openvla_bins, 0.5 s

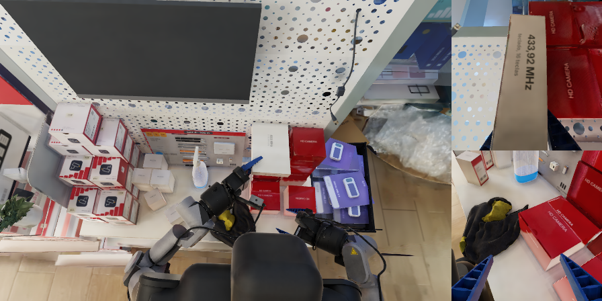R 223 266 1027, -68 -14 72, 53 -78 34, 80. L 111 35 903, 76 -60 25, 2 40 91, 33. Camera 1200, 0 -41 -91

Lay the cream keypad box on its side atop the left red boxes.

128 128 128 128 128 128 205 128 128 128 128 129 128 140
